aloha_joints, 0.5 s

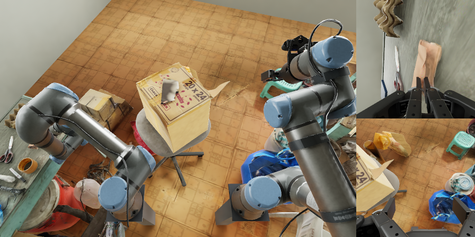R joints -72 -53 -113 -77 83 16, 368 -339 542, 47 1 -88, -1 -100 -1, 87. L joints -33 -154 -104 39 120 66, 381 869 32, -6 84 -55, 4 -54 -84, 6. Camera -162 19 1173, 50 2 -86, 0 -100 -2
[-0.579, -2.692, -1.820, 0.685, 2.101, 1.160, 0.07, -1.265, -0.929, -1.974, -1.335, 1.440, 0.272, 1.00]

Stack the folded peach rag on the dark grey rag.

[-0.579, -2.695, -1.825, 0.705, 2.093, 1.165, 0.31, -1.265, -0.929, -1.974, -1.335, 1.440, 0.272, 1.00]
